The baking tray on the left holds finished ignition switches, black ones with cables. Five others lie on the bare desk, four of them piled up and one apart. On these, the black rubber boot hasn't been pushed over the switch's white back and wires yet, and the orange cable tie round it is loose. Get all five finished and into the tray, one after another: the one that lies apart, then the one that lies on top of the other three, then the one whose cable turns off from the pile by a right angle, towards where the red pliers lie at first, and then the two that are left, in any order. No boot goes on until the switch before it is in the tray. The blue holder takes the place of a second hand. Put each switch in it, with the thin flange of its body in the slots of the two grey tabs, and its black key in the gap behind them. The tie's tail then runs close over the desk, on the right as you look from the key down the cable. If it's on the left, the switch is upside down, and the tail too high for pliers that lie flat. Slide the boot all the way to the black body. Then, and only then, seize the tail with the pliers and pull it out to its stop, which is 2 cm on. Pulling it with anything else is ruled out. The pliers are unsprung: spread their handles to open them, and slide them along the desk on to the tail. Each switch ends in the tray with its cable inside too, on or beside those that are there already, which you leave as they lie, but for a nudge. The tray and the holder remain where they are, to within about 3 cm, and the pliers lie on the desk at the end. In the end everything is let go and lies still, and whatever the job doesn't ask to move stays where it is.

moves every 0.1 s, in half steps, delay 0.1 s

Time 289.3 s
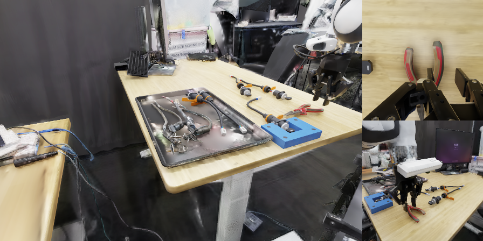C528 R623570417504600508538506408036e635422334

R503520507
R503522507
R505522507
R505522509
R505522509
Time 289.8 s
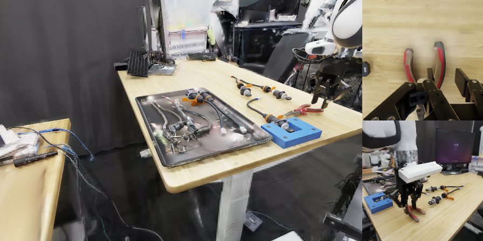C528 R623573418503600508539506408036e636423337

R505522509
R503520507
R502514506
R500508504
R500504504
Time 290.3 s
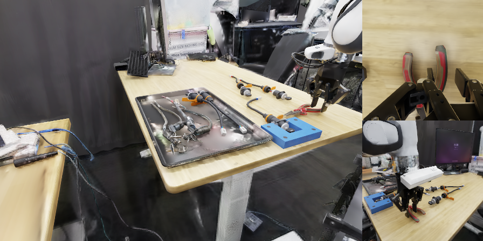C528 R624577418503600508540506408036e636425340

R500500504
R498504507504504499539
R496508512503504497539
R494510511503504497536
R490510514502502499526
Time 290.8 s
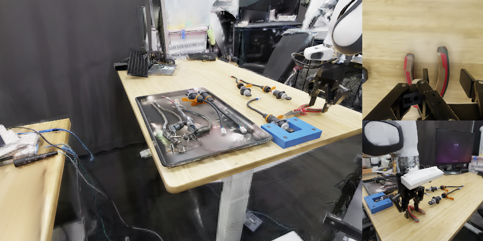C528 R624577419503600509539507408053e636425341

R489510517502502499518
R491508516502502499509
R489506517
R488504520
R489502517
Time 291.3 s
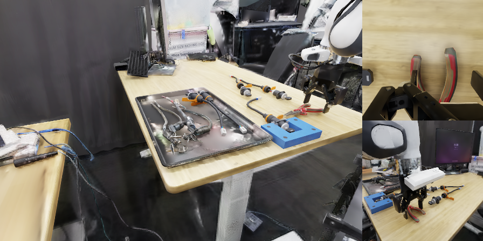C528 R623578422503600509539507408075e636427344

R492502512
R493502505
R499500496
R502498489
R503498486
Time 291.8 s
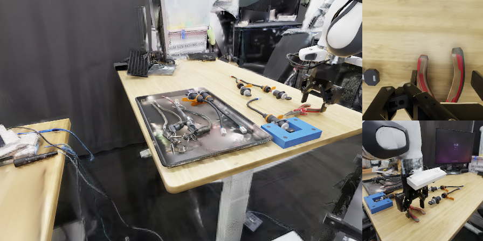C528 R622578423503599510539508408075e636427345

R505496481
R507494474
R508494471
R509490469
R509486469
